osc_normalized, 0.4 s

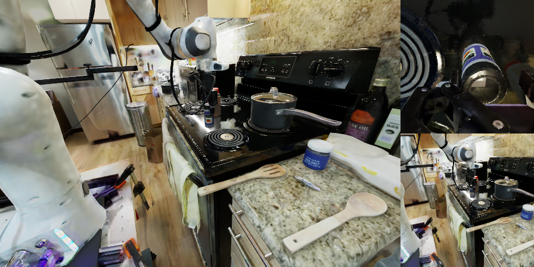R 527 221 128, -1 0 -100, 11 99 0, 76. Camera 197 -389 356, 37 81 -45, 89 -44 -7

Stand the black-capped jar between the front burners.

[-0.005, 0.000, 0.290, 0.000, 0.000, 0.000, -0.72]
